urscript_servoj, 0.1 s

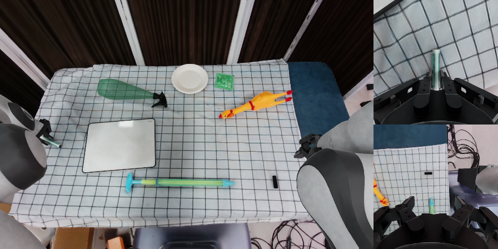R joints 0 -40 1 -153 1 112 44, 330 -244 300, -2 1 -100, -100 -1 2, 85. L joints 21 36 20 -111 -20 144 118, 468 653 24, -1 0 -100, -94 33 1, 14. Camera 192 27 845, 43 5 -90, 8 -100 -2
servoj([-0.0028, -0.6938, 0.0154, -2.6659, 0.0181, 1.9515, 0.7757]) # right
rq_move(0) # right
servoj([0.3582, 0.6351, 0.3527, -1.9364, -0.3526, 2.5087, 2.0641]) # left
rq_move(214) # left

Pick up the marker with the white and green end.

servoj([0.3507, 0.6134, 0.3620, -1.9421, -0.3421, 2.4928, 2.0569]) # left
rq_move(254) # left
